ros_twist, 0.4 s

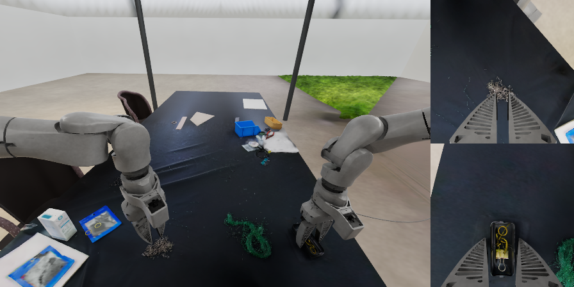R 216 -306 23, -1 0 -100, -21 98 0, 62. L 200 189 93, 0 0 -100, -66 75 0, 22. Base. Camera -118 22 589, 87 -3 -50, -3 -100 1

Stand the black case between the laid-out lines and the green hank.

right_twist: {linear: {x: 0.010, y: -0.003, z: 0.004}, angular: {x: -0.02, y: -0.02, z: 0.00}}
right_gripper: {position: 0.042}
left_twist: {linear: {x: 0.000, y: 0.000, z: 0.000}, angular: {x: 0.00, y: 0.00, z: 0.00}}
left_gripper: {position: 0.021}
cmd_vel: {linear: {x: 0.000, y: 0.000}, angular: {z: 0.000}}
